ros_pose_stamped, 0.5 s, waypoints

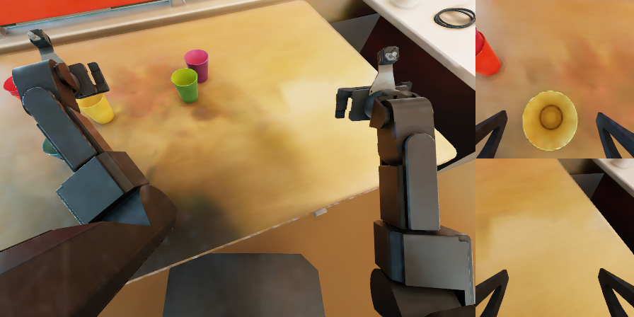R 604 -271 134, 84 -8 -54, -1 -99 14, 99. L 638 431 123, 66 30 -69, 42 -91 1, 98. Base. Camera 217 25 508, 49 0 -87, 1 -100 0
right_pose: {position: {x: 0.6044, y: -0.2707, z: 0.1338}, orientation: {x: 0.877, y: 0.029, z: 0.476, w: 0.064}}
right_gripper: {position: 0.0990}
left_pose: {position: {x: 0.6381, y: 0.4314, z: 0.1228}, orientation: {x: -0.898, y: -0.199, z: -0.384, w: 0.082}}
left_gripper: {position: 0.0985}
base: {forward: 0.0000, left: 0.0000, turn_left: 0.000}

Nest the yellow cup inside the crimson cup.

right_pose: {position: {x: 0.6043, y: -0.2705, z: 0.1335}, orientation: {x: 0.880, y: 0.027, z: 0.470, w: 0.061}}
left_pose: {position: {x: 0.6401, y: 0.4315, z: 0.0768}, orientation: {x: -0.903, y: -0.199, z: -0.372, w: 0.076}}
left_gripper: {position: 0.1000}
base: {forward: 0.0000, left: 0.0000, turn_left: 0.001}
